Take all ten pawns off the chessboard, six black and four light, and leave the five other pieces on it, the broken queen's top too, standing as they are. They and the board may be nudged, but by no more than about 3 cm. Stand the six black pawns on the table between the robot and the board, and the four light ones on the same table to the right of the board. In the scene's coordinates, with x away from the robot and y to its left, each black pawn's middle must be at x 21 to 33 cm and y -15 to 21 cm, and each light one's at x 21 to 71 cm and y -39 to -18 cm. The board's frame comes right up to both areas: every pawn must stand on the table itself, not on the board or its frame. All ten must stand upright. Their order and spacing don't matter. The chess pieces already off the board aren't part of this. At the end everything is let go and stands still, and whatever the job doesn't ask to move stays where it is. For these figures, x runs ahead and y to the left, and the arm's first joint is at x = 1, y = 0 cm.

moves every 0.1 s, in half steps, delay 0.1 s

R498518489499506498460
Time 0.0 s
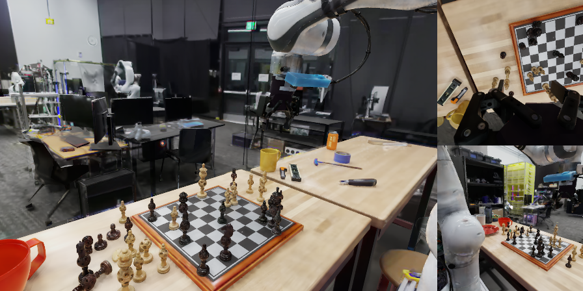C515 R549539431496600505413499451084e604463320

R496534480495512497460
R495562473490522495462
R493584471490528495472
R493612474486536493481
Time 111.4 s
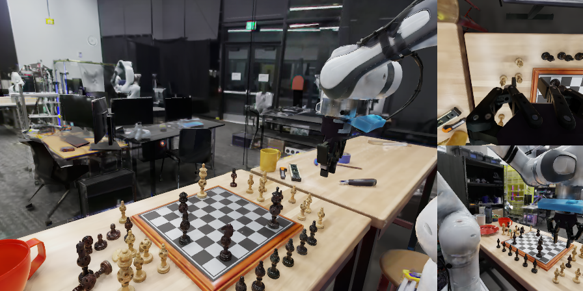C515 R587566414501600500426501433042e616467302

hold
hold
hold
hold
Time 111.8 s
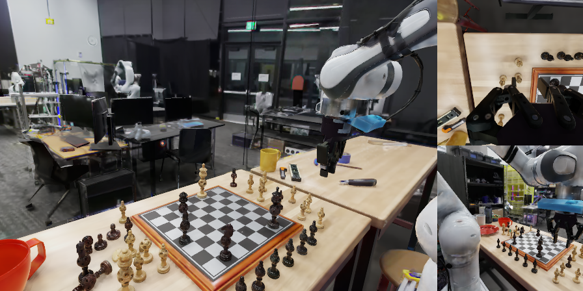C515 R587566414500600500426500433042e616467302

hold
hold
hold
hold
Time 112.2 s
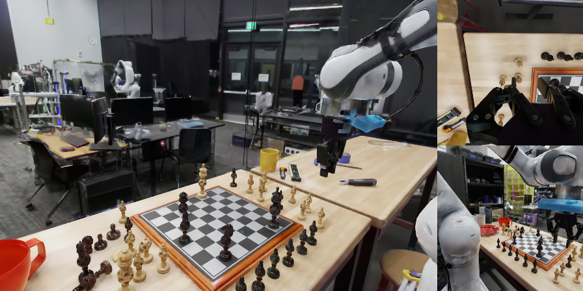C515 R587566414500600500426500433042e616467302

done
